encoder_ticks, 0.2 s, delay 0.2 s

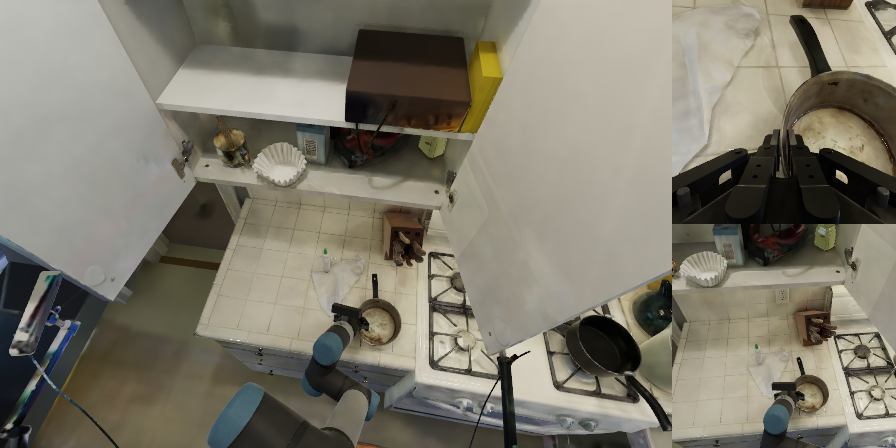R joints -202 -78 142 -196 -91 -17, 508 -67 43, 60 -27 -75, -17 -96 21, 6. Camera 155 -43 1186, 53 8 -84, 15 -99 0
-251,1162,3669,-180,1008,1857,6

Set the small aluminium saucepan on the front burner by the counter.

-251,1100,3656,-108,1009,1857,0
